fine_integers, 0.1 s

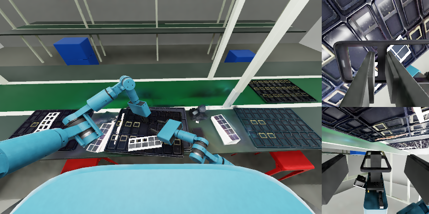R 440 28 160, 53 76 -37, -82 57 0, 67. L 491 101 149, -22 -29 -93, -55 -75 37, 11. Base. Head 0 48. Camera 63 2 770, 66 -1 -75, -1 -100 0
43962,2815,16050,-9256,17795,6288,6734,49114,10063,14880,26437,-8674,-1718,1104,0,0,0,1,8374

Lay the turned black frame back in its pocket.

43966,2807,16047,-9256,17813,6292,6786,49319,10447,13758,26214,-10291,-1287,547,-5,7,-3,0,8355
